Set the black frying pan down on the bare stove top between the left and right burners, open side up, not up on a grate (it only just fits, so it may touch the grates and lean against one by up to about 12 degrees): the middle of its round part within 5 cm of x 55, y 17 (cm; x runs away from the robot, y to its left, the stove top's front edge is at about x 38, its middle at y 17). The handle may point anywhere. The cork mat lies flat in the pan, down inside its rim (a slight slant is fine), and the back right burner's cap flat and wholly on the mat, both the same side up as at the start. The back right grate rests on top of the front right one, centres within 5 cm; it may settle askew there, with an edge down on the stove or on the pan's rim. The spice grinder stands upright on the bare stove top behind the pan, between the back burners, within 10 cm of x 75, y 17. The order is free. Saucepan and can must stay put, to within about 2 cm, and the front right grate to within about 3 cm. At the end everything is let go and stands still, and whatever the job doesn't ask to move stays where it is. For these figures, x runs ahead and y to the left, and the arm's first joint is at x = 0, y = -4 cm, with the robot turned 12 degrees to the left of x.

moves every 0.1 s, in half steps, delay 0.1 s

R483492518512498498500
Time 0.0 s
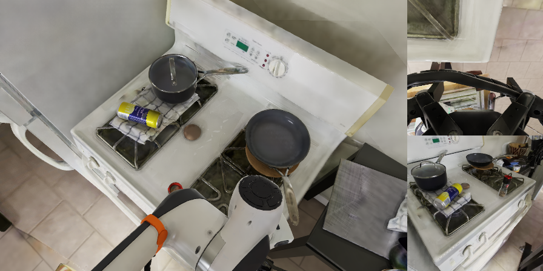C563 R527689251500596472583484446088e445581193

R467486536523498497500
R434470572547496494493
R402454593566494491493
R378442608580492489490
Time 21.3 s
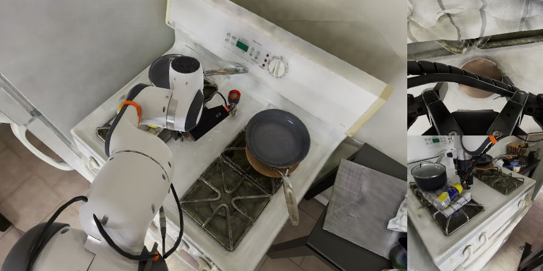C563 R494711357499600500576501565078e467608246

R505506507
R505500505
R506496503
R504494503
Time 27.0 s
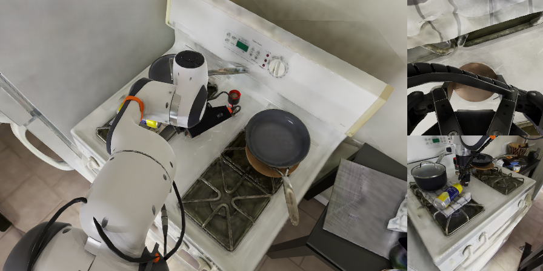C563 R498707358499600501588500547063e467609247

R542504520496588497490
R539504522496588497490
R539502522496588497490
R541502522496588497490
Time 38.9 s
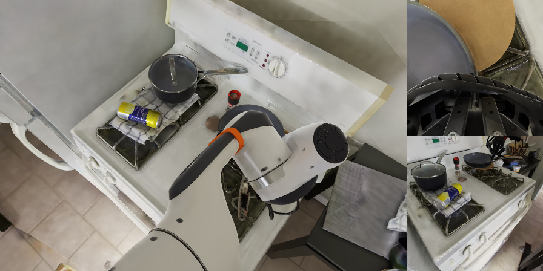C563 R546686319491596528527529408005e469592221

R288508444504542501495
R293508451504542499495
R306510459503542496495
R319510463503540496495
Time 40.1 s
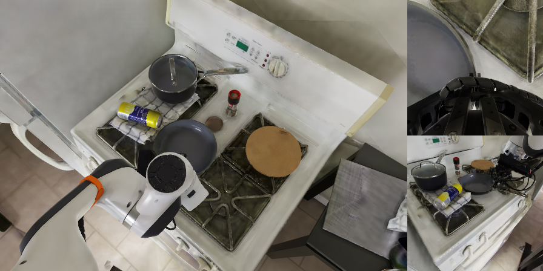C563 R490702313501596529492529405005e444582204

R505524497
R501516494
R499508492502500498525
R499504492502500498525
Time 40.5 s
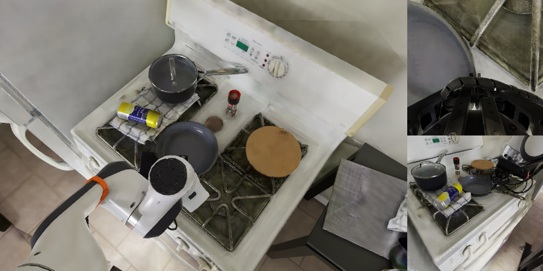C563 R491705314502595530492530405006e445582207

R497504490502500498523
R496508485500500500515
R494512483498500500506
R496512483
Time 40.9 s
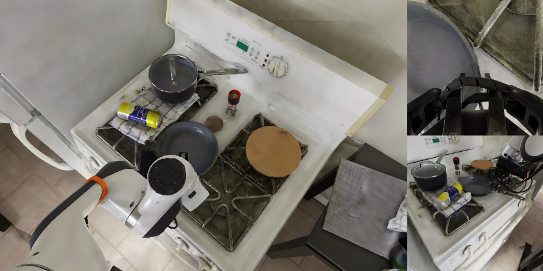C563 R491704315503595531492531405030e445582207

R496508485
R499504490
R499500494
hold
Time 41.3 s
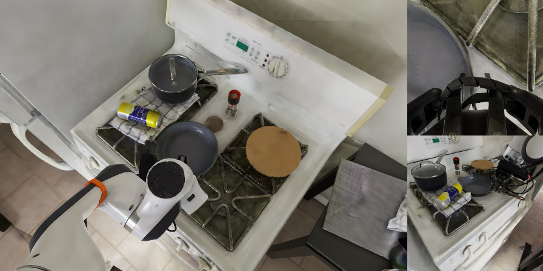C563 R490706313503595530492530405030e445582206

hold
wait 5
R501478494
R500454486
R514412472504498503500
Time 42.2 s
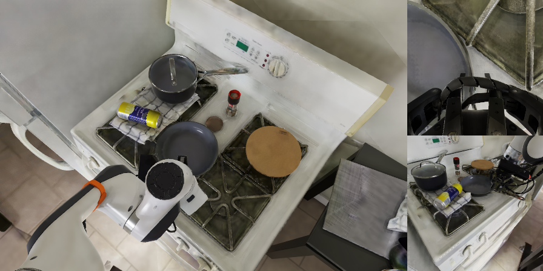C563 R490705312503595530492531405030e445582206

R528378457506496503500
R576390458518488504500
R618414466530482504500
R651454475538478505506
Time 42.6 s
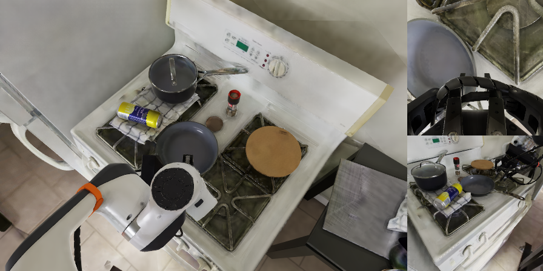C563 R495692309503594535493535406030e440581197

R668484485540474506506
R674500498540472506506
R680504513540472506500
R687504522540472504500
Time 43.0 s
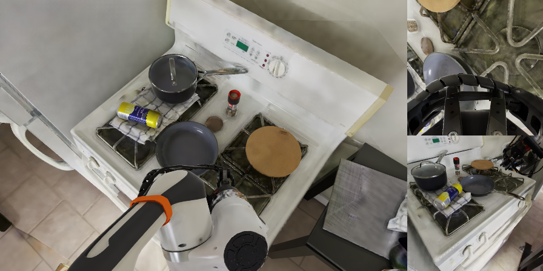C563 R521685302495582557501557418037e446581195

R693504523540472502500
R699508522542472502505
R703512520542472502505
R690536526546472504505
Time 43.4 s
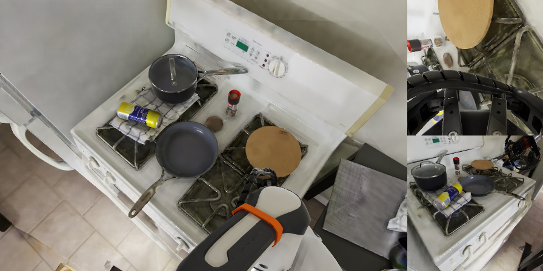C563 R546683301486567573509574433041e461585206

R677560535548470507500
R632576541539474507500
R593584543531478508500
R553564540519484507500
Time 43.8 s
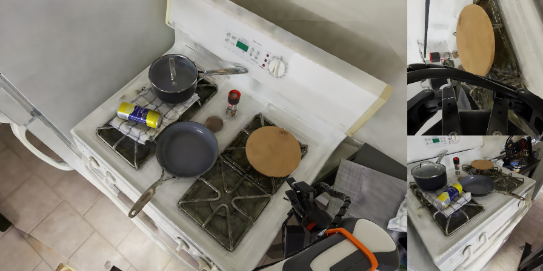C563 R568687302476549584513587453044e481597218

R528534534512490504500
R517510523506492501500
R512494514504496501500
R509494507
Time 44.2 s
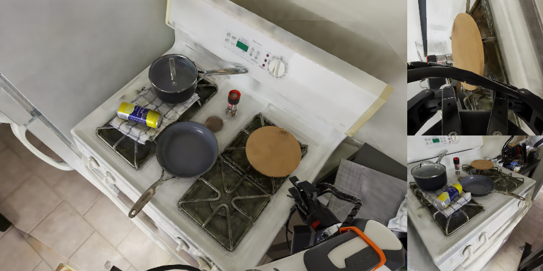C563 R572694306472544585514590458044e490606222

R506500503
R504504501
R504508499
R504508501
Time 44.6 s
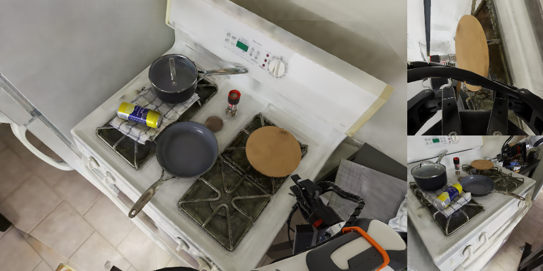C563 R573692307471543586514590460044e491606222

R502506500
hold
hold
hold
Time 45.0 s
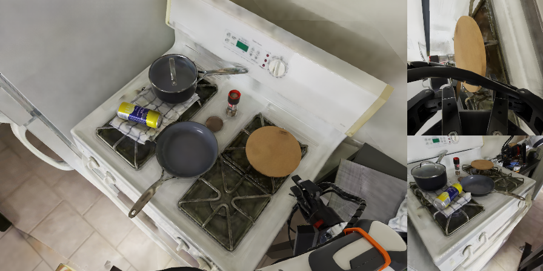C563 R573694307471542586514591460044e492607222

hold
hold
R496500497
R496500497
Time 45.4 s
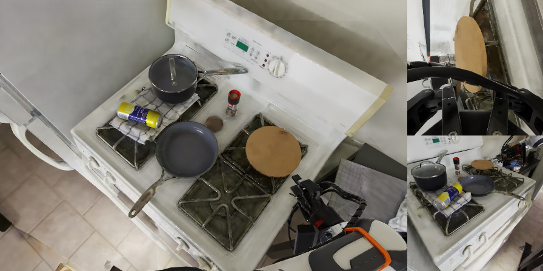C563 R573693307471542586514591460044e492608222

R496500497
R496500497
R496500497
R493516507
R492530515
R488542527
R487554535
R490548541
R493538548
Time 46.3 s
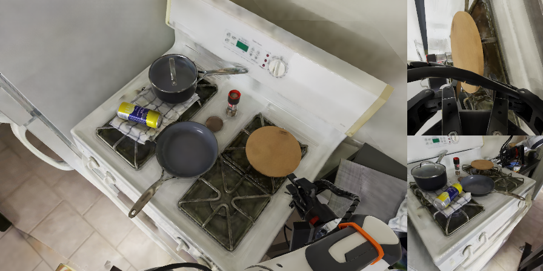C563 R571697310469543585513590459044e492609223

R497526552503504496500
R500518555505504495500
R505516553505504495500
R507516549505506495500
